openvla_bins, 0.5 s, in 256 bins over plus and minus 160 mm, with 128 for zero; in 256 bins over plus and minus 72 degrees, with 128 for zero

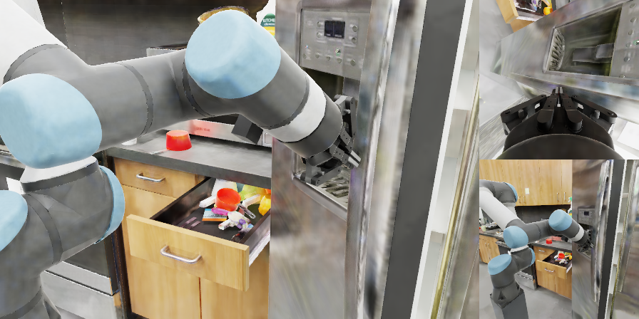R 152 -3 596, 57 33 75, 41 -91 9, 1. Camera 496, 0 -93 -37

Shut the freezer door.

148 125 134 128 130 129 0
